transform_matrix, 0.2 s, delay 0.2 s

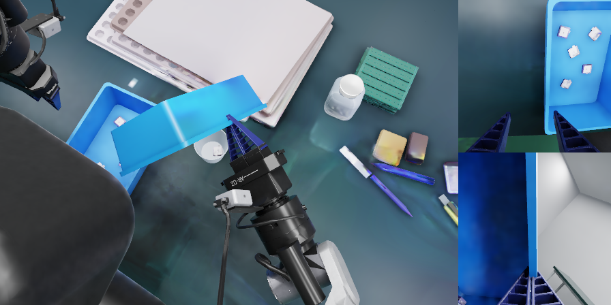R 367 -16 247, 41 87 27, 54 -47 70, 3. L 244 315 166, 1 -11 -99, 11 -99 11, 47. Camera 125 -171 943, 27 17 -95, 54 -84 0
right matrix: -0.735 0.537 0.414 0.367 0.147 -0.470 0.870 -0.016 0.662 0.701 0.266 0.247; gripper: 0.003
left matrix: 0.994 0.113 0.011 0.244 0.113 -0.988 -0.107 0.315 -0.001 0.107 -0.994 0.166; gripper: 0.047

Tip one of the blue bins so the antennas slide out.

right matrix: -0.753 0.519 0.405 0.361 0.111 -0.506 0.855 -0.025 0.649 0.689 0.324 0.241; gripper: 0.000
left matrix: 0.994 0.112 0.012 0.244 0.113 -0.988 -0.107 0.316 -0.001 0.107 -0.994 0.166; gripper: 0.046
